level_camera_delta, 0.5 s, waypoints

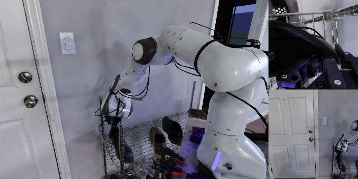R -151 642 968, -28 93 23, -32 -32 89, 15. Camera 471, 0 34 94, 100 0 0

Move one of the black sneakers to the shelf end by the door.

R500500502500500500535
